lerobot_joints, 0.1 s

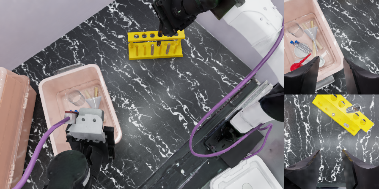R joints 0 95 106 -67 -1 0, 379 -303 274, 56 0 -83, 0 -100 0, 39. L joints -44 72 69 -28 1 0, 270 40 270, 61 -61 -51, -70 -71 0, 44. Camera 152 6 776, 23 -20 -95, -66 -76 1
{"right_j1.pos": -0.4, "right_j2.pos": 94.7, "right_j3.pos": 106.1, "right_j4.pos": -67.2, "right_j5.pos": -0.7, "right_j6.pos": 0.1, "right_grip.pos": 42, "left_j1.pos": -44.1, "left_j2.pos": 71.9, "left_j3.pos": 69.4, "left_j4.pos": -28.2, "left_j5.pos": 0.7, "left_j6.pos": -0.1, "left_grip.pos": 48}

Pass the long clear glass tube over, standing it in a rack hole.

{"done": true}
